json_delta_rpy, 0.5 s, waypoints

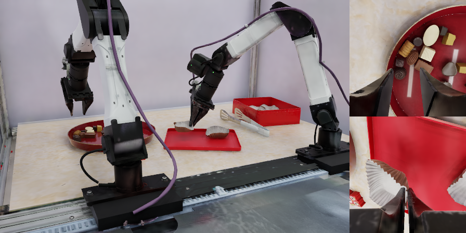R 320 -12 59, 30 34 -89, -26 -87 -42, 4. L 477 352 102, 62 6 -78, 9 -100 0, 37. Camera -646 478 367, 89 -39 -26, -40 -92 0

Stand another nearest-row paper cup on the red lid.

{"right": {"position": {"x": 0.5, "y": -0.1, "z": -25.1}, "rotation": {"roll": 0.0, "pitch": 0.0, "yaw": 0.1}, "grip": 0.01}, "left": {"position": {"x": 0.2, "y": 0.0, "z": 0.2}, "rotation": {"roll": 0.0, "pitch": -0.1, "yaw": 0.0}}}
